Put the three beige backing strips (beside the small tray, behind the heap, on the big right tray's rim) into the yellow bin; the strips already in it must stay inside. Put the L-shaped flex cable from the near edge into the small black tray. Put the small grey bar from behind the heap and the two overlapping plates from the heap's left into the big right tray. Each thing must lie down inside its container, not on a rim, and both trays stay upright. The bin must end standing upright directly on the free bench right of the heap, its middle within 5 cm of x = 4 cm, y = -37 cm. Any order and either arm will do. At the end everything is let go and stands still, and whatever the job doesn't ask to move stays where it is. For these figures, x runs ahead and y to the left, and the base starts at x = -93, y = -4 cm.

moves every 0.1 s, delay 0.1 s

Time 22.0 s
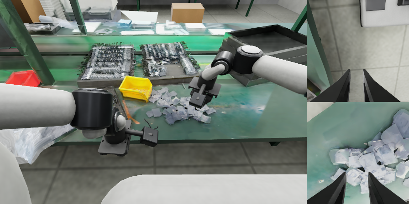C546 R547612354499600499413500550030e606549286 L476612304500600499492499400017e419515264

B520502500
B519502500
B519502500
B519503500
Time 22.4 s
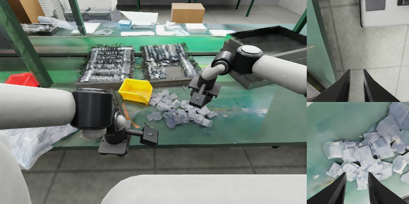C546 R549613355499600499414500550030e608550287 L478613305500600499492499400017e420516266

B519503500
B519503500
B519502500
B519502500
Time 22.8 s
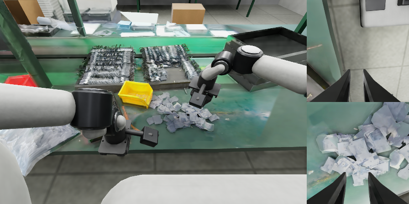C545 R546610359499600499412500548030e607547292 L476610307500600499495499400017e420513266

B519502500
B519502500
B519503500
B519503500
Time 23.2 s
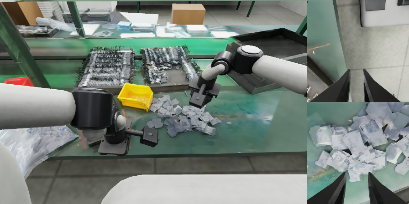C546 R545612354499600499413500550030e605548287 L474611304500600499493499400017e417514264

B519503500
B520502500
B520502500
B520502500
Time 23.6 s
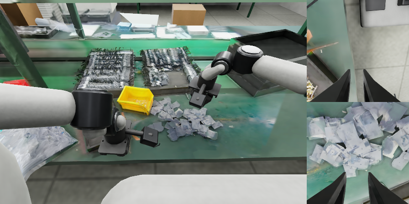C547 R546617350499600499413500549030e606553283 L476616299500600499494499400017e419519259

B519502500
B519503500
B519503500
B519503500
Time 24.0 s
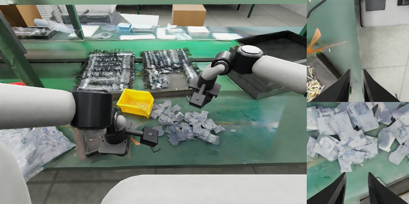C546 R546611354499600499413500549030e607548288 L476611303500600499494499400017e420514262

B519502500
B519502500
B519502500
B519502500
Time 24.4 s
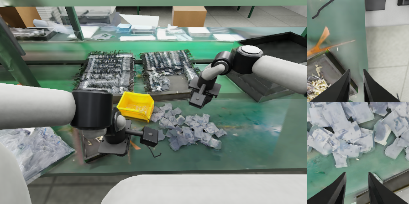C546 R543612351499600499413500549030e604549284 L473612300500600499494499400017e417515259

B519503500
B519503500
B519503500
B519502500
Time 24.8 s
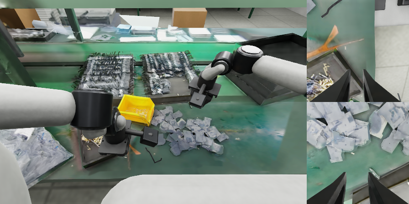C546 R546612354499600499413500549030e606548287 L476611303500600499494499400017e419514263

B520502500
B520502500
B520502500
B519503500
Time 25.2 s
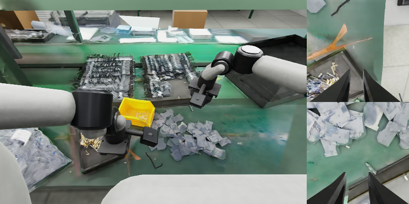C546 R551613352499600499413500549030e611549286 L481612301500600499494499400017e424515261

B514502500
B509502500
hold
hold
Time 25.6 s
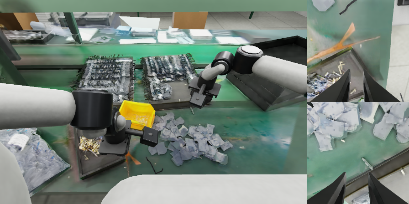C545 R546611354499600499413500550030e606548286 L476610303500600499493499400017e419513263

hold
hold
R499503504500493500500 L501502499500506500512
R499507507500486500500 L501504499500513500512
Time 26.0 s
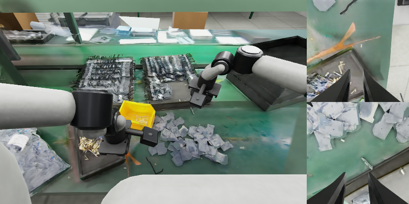C545 R546611354499600499412500548030e605548287 L476610303500600499492499400019e419513263

R498515513501477500500 L500508496500523500507
R496520516501469500500e475502523 L499510497500529500500
R495524515500470500500e470502525 L497512496500532501500e508486498
R494521514501473500500 L497512498501532501500e508488502
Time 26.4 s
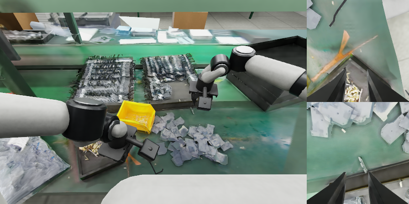C545 R547618358500600499401500516030e599550292 L477615301501600499459499409028e420511261

R492518510501482500500 L500512500502533501500
R493517506500489501500 L502514501502533500500
R495513500499495501500 L500517496500529501500
R498509498 L501516497500525500500
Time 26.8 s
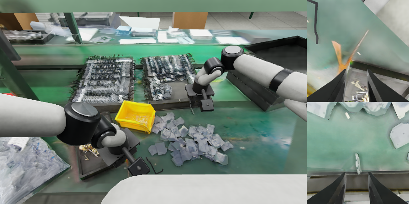C545 R546624362500600501400500492030e591553298 L476620301500600500423500436028e422509263

R498503499 L501515498500518500500
R499502499 L500514497499511500500e498511509
R499502499 L501509496499505500500e496510504
R499502499 L501503498
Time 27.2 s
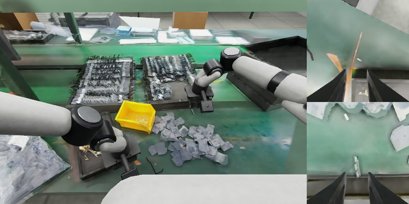C545 R546625362500600500400500492030e590554298 L477626300501600500410501456028e423511268

L498500499
L497499500
L497499501
L497499501
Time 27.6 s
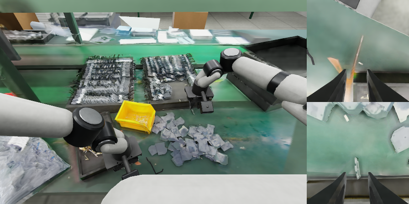C545 R546625362500600500400500492030e590554298 L477626300501600500410501457028e423512268

hold
hold
hold
hold
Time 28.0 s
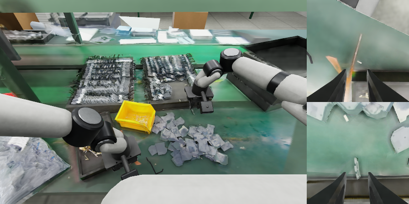C545 R545625362500600500400500492030e590555298 L477626300500600500410500456028e423512268

hold
R501502499
R502506497
R502509496
R502509498
R502509500
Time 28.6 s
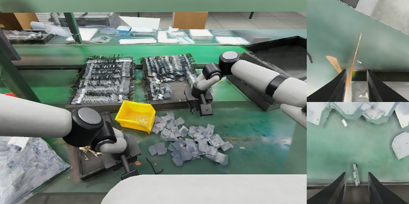C545 R545628361500600500400500491030e590556298 L477626300500600500410500456028e423512268

R502507501
R500505500
R499503501
R501503501
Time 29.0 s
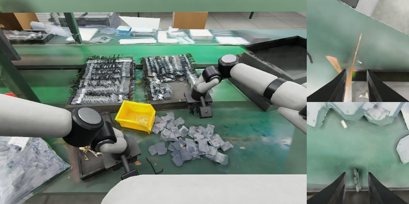C545 R546631361500600500400500491030e590558297 L477626300500600500410500456028e423512268

R501503500
R501503500
R502503500
R502504500
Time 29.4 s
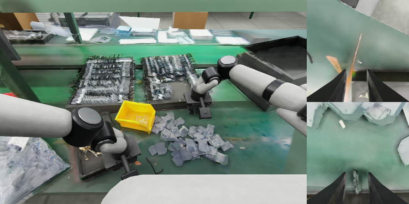C545 R545632361499600501400500492030e590559297 L477626300500600500410500456028e423512268

R502503500
R501502500
R501501500
R501502500
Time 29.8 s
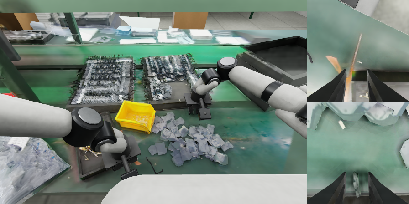C545 R546633361500600501400500492030e589560297 L477626300500600500410500456028e423512268

R501503500
R500500500
hold
hold
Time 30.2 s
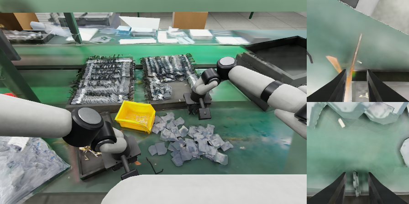C545 R545633361499600501400499491030e589560297 L477626300500600500410500456028e423512268

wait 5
R501501500
R501502501
R501502500500500500470
R501502499500500500470
R500502499500500500484
R501502499500500500494
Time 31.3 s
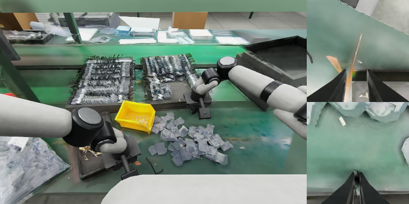C545 R545633362499600501400499491007e589560297 L477626300500600500410500456028e423512268

R501501499500500500494
R501502499500500500494
R501502498
R501502498
R501502499
R501502499
R501502498
R501502498
R501502498
R501502499
R500502499 L499502499
R501502499 L498505498
R501502498 L498507498
R501501499 L498508498
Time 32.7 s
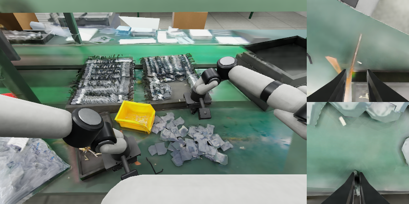C545 R545633362499600501400499491007e589560297 L477627300500600500410500456028e423512268

R501502499 L498509498
R501502499 L499508497e496508500
R501502499 L501508497e496509501
R501501499 L501507498
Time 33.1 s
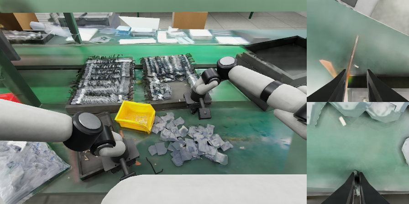C545 R545633362499600501400499491007e589560297 L476630300500600500410500456028e422515269

R500501498 L499507498
R501501499 L500507500
R501502499 L500508501
R501502498 L501507501
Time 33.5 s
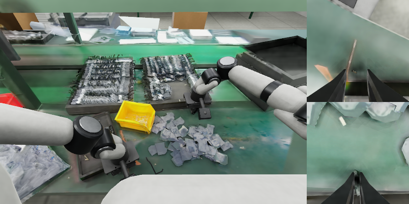C545 R545633362499600501400499491007e589560297 L475633299500600500411499455028e421517269

R501502498 L503506501
R501502499 L503505501
R500502499 L503505502
R501502498 L500500500500500500500
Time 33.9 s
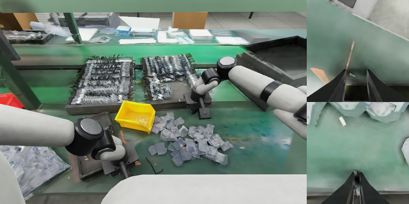C545 R545633362499600501400499491007e589560297 L474634299499600499411499455028e421518270

R500501499
R501502499 L500500500
R501502499 L500499500
R501502499 L500498499
R500501499 L501499499
R500501499 L500498501
R501502499 L499498503
R501502499 L498498503
R501501499 L498499504
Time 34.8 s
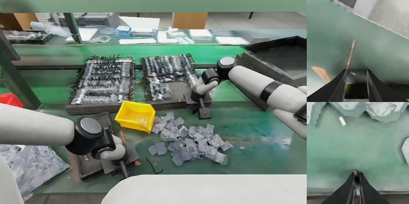C546 R546633363499600501401499490007e590560299 L476633300499600500411499454028e423517270

R501501499 L499499503
R501502498
R501502499 L501502499
L502505498
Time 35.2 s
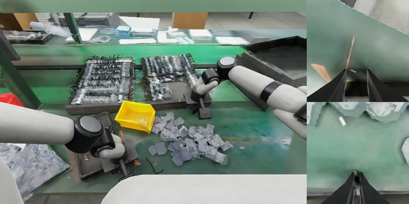C546 R546633363499600501401499490007e590560299 L476633300499600500411499454028e423517270

R500501499 L501504498500500500472
R501501499 L500502498500500500472e497504499
R501502498 L501501499500501500485e498503498
R501502499 L502502498499500499494
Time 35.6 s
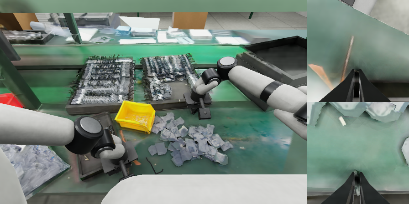C546 R546633363499600501401499490007e590560299 L475633301498600500411499454006e423517270

R500502499 L502501499499500499494
R500502499 L502501498499500499494
R501501499 L502494498
L502487498
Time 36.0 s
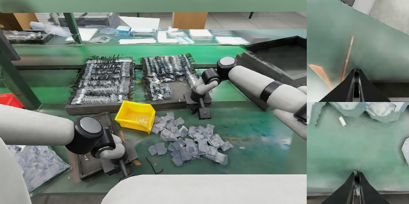C546 R546633363499600501401499490007e590560299 L475633300498600500411498454006e423517269

L502483499
R501502498 L500484501
R500501499 L500490501
R500502499 L500496500
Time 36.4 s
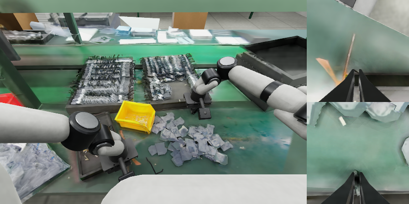C546 R546633363499600501401499490007e590560299 L476628300499600500411499454006e422515266

R500502499
R501501499
hold
R501501499
R501501499
R500501499
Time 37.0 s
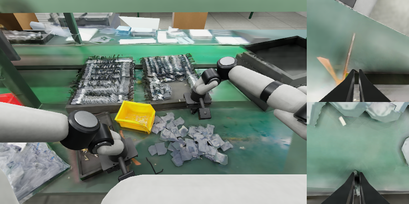C546 R546633363499600501401499490007e591560299 L476628300499600499411499454006e422514266

R500492499 L500488504500499500494
R501482499 L501477508500498500494
R498462502500505500494 L503465528502492500494
R502445510502511499494 L504461542501487500494
R501452516504517499494 L506466555501483500494
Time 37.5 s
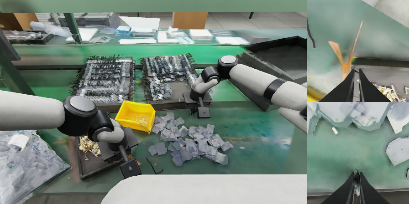C546 R544627361497600498400497495007e592556299 L477618306500600498415499447006e423511264

R501471515503521499494 L504475560501481500494
R498489510501525500494 L509488560500481500494
R497493510500528500494e505489497 L512498559499481499494
R495493513501531501494e503489499 L512517555499482499494
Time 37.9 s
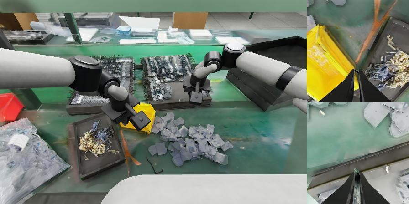C546 R542617368496600503404496527007e596550298 L477607332500600501434501425006e425512272

R494493515502533501494 L512530551499484500494
R491490518503534503494 L512542531498490500494
R491494516502534503494 L512545516498495499494
R490498514501534503494 L509535505e506528514
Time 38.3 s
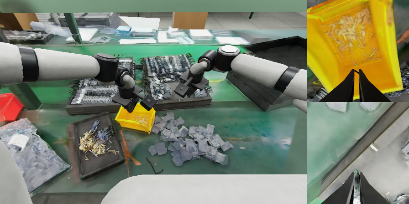C546 R541615375497600507429493570007e596549298 L478618350500600500450500413006e431522286

R484502511500532503494e483503510 L506524503e503521508
R484505509500528502494e481502511 L505512501
R487505510501525502494 L505505502
R491509514502522502494 L504501503
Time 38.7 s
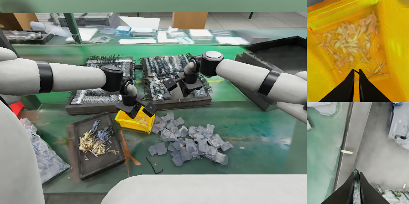C546 R537619378498600508466492594007e590552301 L479626350500600499451499413006e432529289

R493520512502519502494 L504501503
R495523506501510501494 L504501503
R496521500499503501494 L504501503
R498508501 L503501501
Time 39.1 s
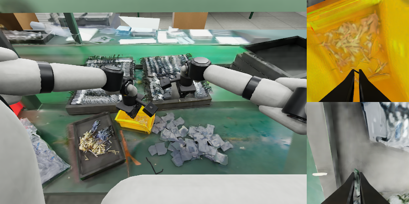C546 R535626381498599510487490599007e584557303 L480626351500600499451499413006e432529289

R499500502
R499495503
R499495503
R499496503
R499496503
R499496503
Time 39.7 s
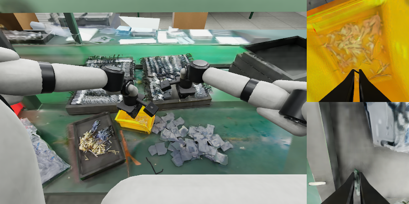C546 R535628381498600509487490599007e583558303 L480626351500600500451500413006e432529289

R499497502
hold
hold
hold
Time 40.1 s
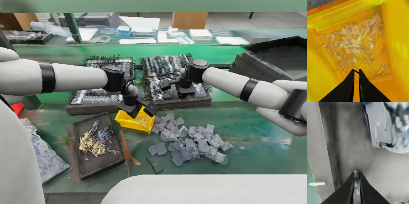C546 R534628381498600510487490599007e583558303 L480626351500600500451500413006e432529289

R500499500501500499514 L500499500500500500515
R501499500501500499512 L500499500500500500515
R500499501500500500510 L500500500500500500513
hold
hold
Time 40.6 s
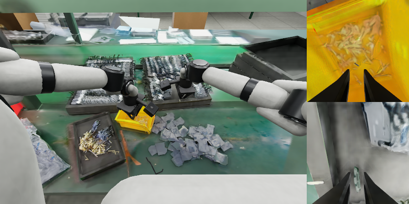C546 R535628382498599510487490599017e583558303 L480626351500600500451500413019e432529289

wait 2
R500487498 L500488500
R500474498500498500500 L501476498
R502468493500490500500 L504460488500504500500
R509474487499484499500 L502452479500506501500
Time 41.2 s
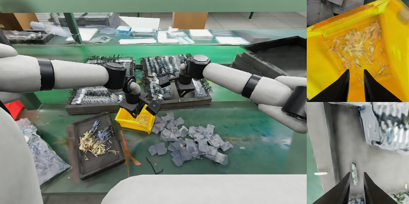C546 R533621382497599512484488598017e585555303 L483621350501600500448501414019e432526288

R516489478497478497500 L506466461499511501500
R517497474497473497500 L513484448499515501500
R518502471497469497500 L516505440498517501507
R519505471497468497500e523481485 L517514444500517500507
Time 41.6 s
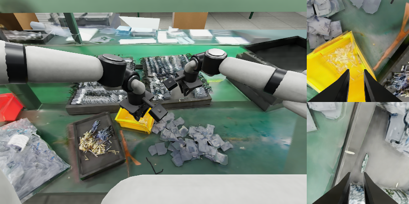C546 R537616375496599509451490587017e594549299 L489610333500600499434500425020e429517281

R519507472497468497510e518482487 L516521449500516500505
R517506474498468498510 L516527449500515500500
R518507475499468498506 L514527460500513500500
R520509475499468497500 L517527464499512500500
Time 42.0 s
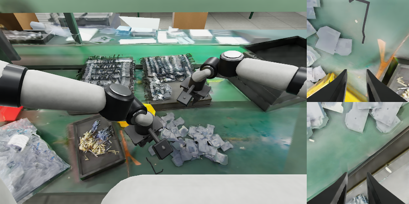C546 R541618363495600504416494554026e601544295 L495620313500600500420500441026e429518280

R520512474498468497500 L511520478500507500500
R519512474498468497500 L507516485499504499500e502513507
R517513477499472497500 L503508494
R515515479499475498500 L501503497
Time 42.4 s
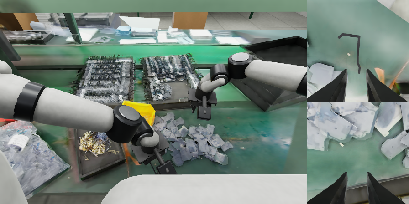C546 R547622353498600502401498510027e603543293 L499627305500600499414500448026e430522283

R510517486499484499500
R507519491498492499500
R504514495
R501506497
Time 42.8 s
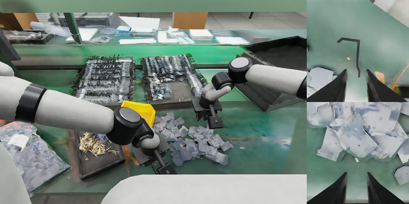C546 R551627349501600501400501490027e603544292 L499628305501600499414500449026e430523284

R497501499
hold
R499501499
hold
hold
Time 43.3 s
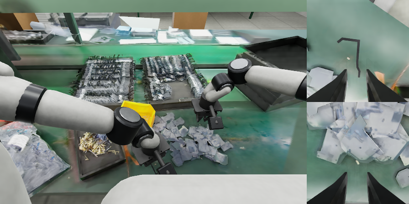C546 R551628348500600500401500490027e603545292 L499628305501600499414500449026e430523284

hold
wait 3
R501501498 L501502498
R502505496 L502506496
R503507496500501501500 L502508494
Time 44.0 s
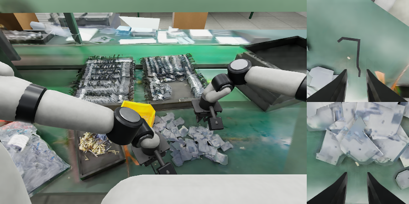C546 R551628348500600500401500490027e603545292 L499628305501600499414500449026e430523284

R501509497 L502511493
R502510499 L502512496
R502509500 L501511499
R501506500 L502508497
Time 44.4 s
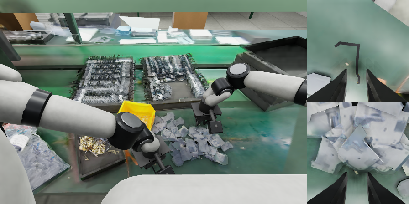C546 R551632347499600500401499489027e603547292 L499632304500600500414500448026e431526285

R502504501 L502505497
R502504502 L501504497
R501503502 L501505498
R502504501 L501505498
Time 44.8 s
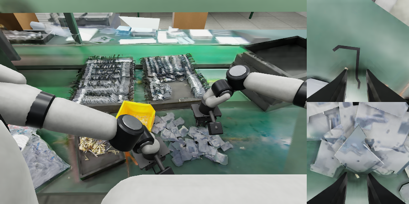C546 R551633347499600500401499489027e604548291 L499633304500600500414500448026e431527286

R502503501 L502504498
R501503501500501499473 L502502498500500501474
R501504501500501499473 L501500498500500501474
R499503500500501500486 L500501496499500501487
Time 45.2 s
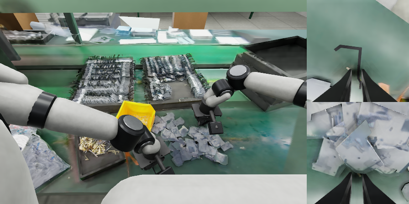C546 R552633347499600500401499489009e604548291 L500633304500600500414500448008e432528286

R500503500 L500501496
R500503499 L500501496
R500503499 L500501496
R500502500 L500501496
R500502500 L500501497
R500502500 L500502497
R500502500 L500503497
R500500500 L500500500
hold
L500499500
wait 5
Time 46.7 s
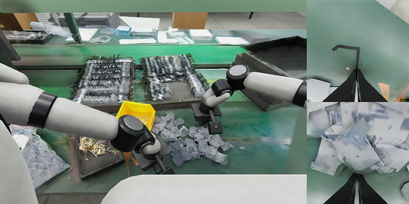C546 R552633347499600500401499489004e603548292 L500633304500600500414500448002e432528286

hold
hold
L500491501
L500483501
R500492500 L489479503502490499498
